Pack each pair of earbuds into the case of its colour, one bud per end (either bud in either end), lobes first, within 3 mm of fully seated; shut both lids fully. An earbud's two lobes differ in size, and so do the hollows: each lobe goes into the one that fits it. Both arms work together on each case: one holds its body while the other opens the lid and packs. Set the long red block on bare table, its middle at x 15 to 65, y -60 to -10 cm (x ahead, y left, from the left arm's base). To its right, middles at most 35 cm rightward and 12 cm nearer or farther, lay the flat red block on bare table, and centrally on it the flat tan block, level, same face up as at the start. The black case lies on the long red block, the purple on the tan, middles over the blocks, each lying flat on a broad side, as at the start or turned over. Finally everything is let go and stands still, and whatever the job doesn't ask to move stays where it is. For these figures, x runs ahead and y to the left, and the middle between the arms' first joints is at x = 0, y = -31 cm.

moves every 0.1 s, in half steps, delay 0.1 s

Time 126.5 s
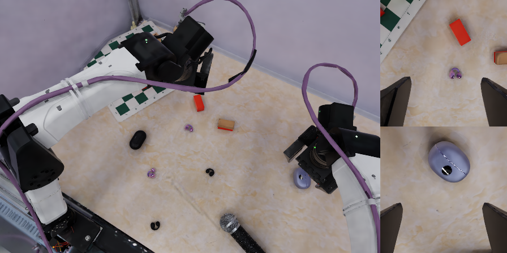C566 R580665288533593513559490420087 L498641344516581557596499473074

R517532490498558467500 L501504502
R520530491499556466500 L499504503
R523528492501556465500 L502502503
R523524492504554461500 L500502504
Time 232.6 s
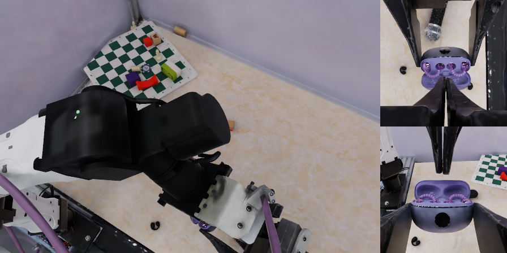C566 R509617258416485551552502586065 L509609259557573463447498415000

hold
hold
L487502510492500486500
L471504518484500472500
L458510523480500463500
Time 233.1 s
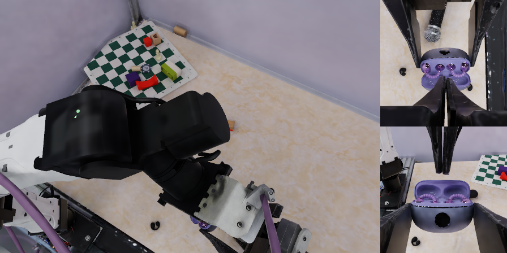C566 R509617258416485551552502586065 L508610260557572461447497415000

L454496521480502456500
L469488510488506458500
L479500507495508471500
L480520509497508483500
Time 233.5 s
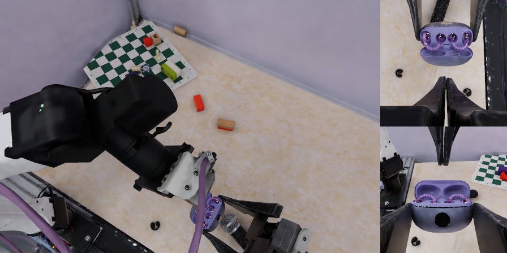C566 R509617258416485551552502586065 L500612264568559457449496414000

L476536511500506491500
L481536506499504494500
L489530497502504495500
L502522487501504493500
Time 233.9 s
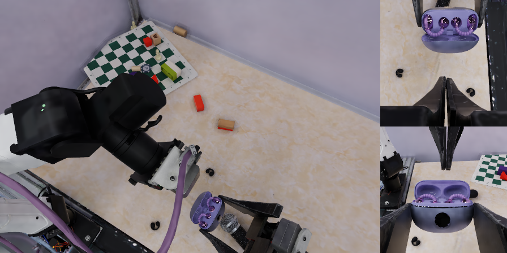C566 R509617258416485551552502586065 L497616267569557456448497415000

L507524487502504495500
L509526483
L509526483
L510522481
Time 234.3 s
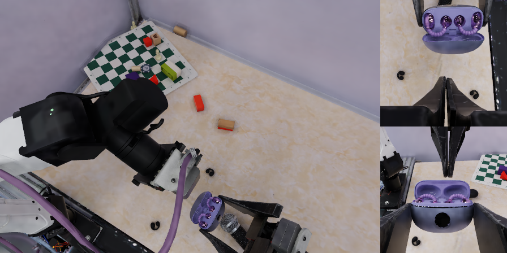C566 R509617258416485551552502586065 L499619267570556455447498415000

L509520483
L507514484
L508516486
L508514486
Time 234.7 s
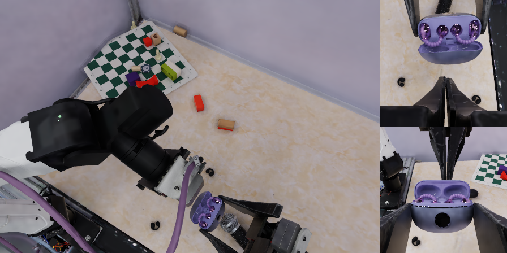C566 R509617258416485551552502586065 L501620265570555454445500416000

L511512487499496503500
L512508489500494504500
L513502490500494504500
L515498494500492504500
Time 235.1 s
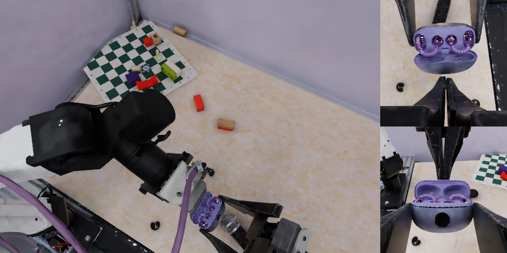C566 R509617258416485551552502586065 L502619263570554453444500417000

L517488497500492504500
L519482496501492502500
L519478494
L517486493
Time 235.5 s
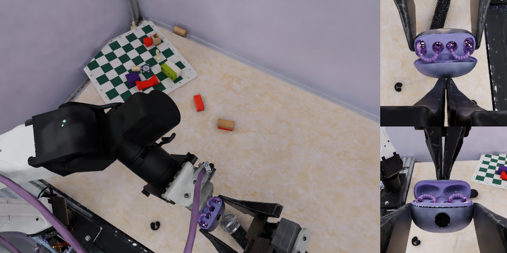C566 R509617258416485552552502585065 L504618262570555453445498416000

L511494496
L508500502502494503500
L506500503503494501500
L506500503503494501500
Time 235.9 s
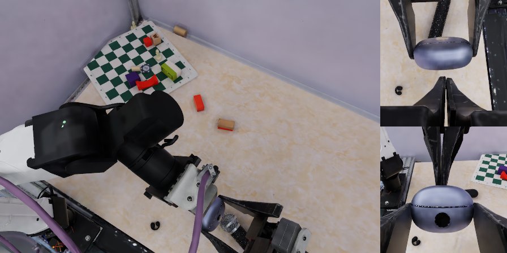C566 R509617258416485552552502585065 L505616261570554453445498417000

L504502503502494503500
hold
hold
hold
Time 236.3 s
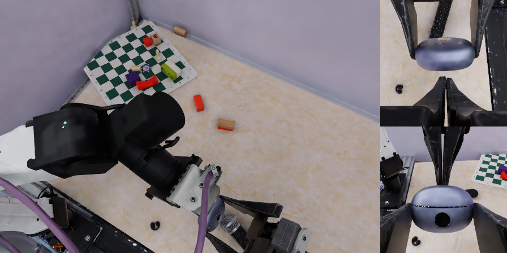C566 R509617258416485552552502585065 L505617261570555455446498416000

hold
hold
L488492507
L474488515
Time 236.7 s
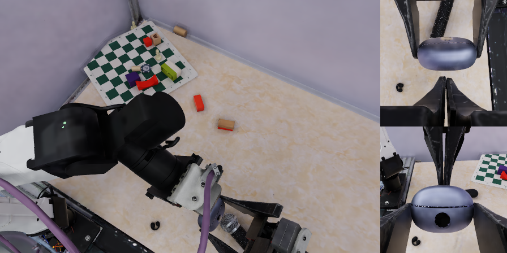C566 R509617258416485552552502585065 L505617261570556456447498415000

L458470523
L445452528
R503498530492508502490 L451456516500506496500
R508498560482516505490 L462472498498510497500
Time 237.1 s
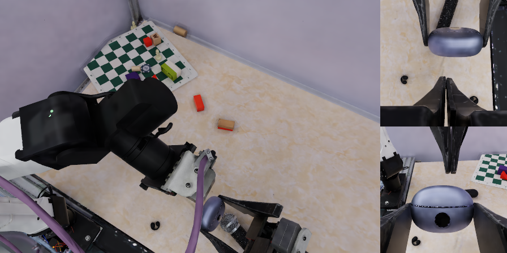C566 R509617258416485552552502585065 L502612266572556459450499413000

R508496569480518505490 L471496484496512500500
R511498585473524506490 L475500484496510500500
R511502590471526505490 L480496488497508499500
R511504585472526504490 L482494489496508497500
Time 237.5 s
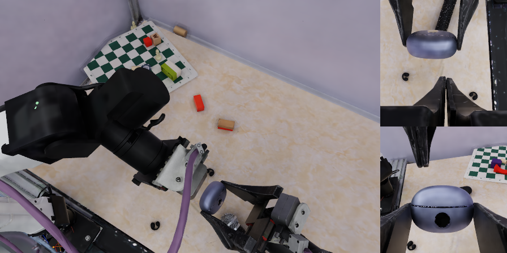C566 R510617267420489559558511581065 L500611266571557457449499414000

R514512591470528503490 L483494491498506497500
R517518591469530501490 L489494492
R514516582473528501490 L493496495
R515524584472530499490 L496504497
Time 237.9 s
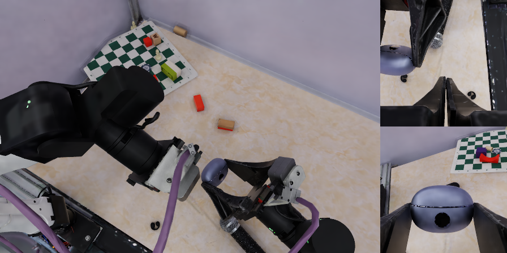C566 R512619280428497570567523570065 L498609265571555455447500415000

R515530584469530499490 L500510500
R513522573474526498490 L501512502
R515528576473528497490 L501514502
R517534575469530494490 L502512503
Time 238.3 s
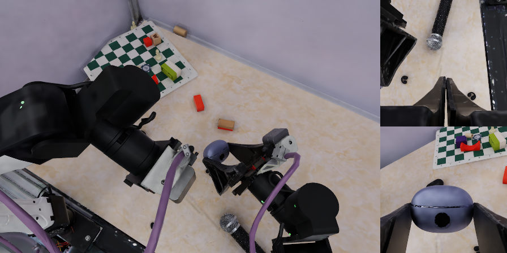C566 R514623291438508578576531557065 L498609265571554455446500416000

R512526562475524496490 L502510503
R514536566473528492490 L504506503
R517546564470530492490 L504504503
R511534553477524492490 L504504503
